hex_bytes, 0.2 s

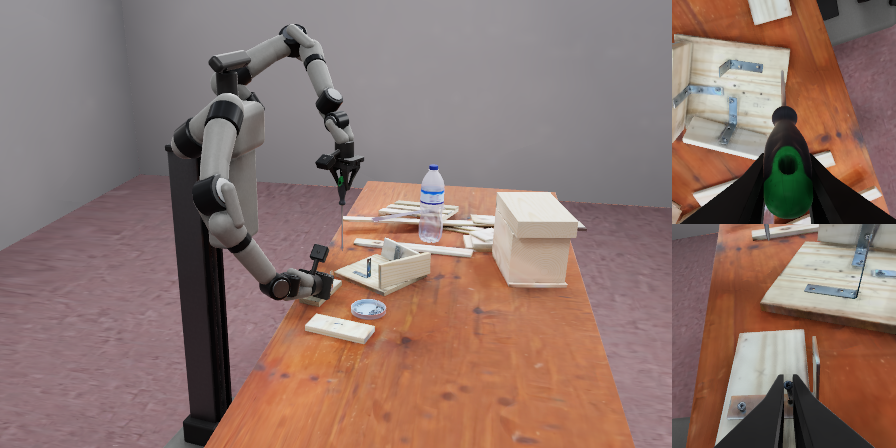R -30 802 1715, 36 32 88, 91 8 -40, 5. L 24 564 1874, 0 100 0, -79 0 62, 24. Camera 847, 0 34 94, 100 0 0

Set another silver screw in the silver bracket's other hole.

7EB803805800800800FFF800800800800800800DA3
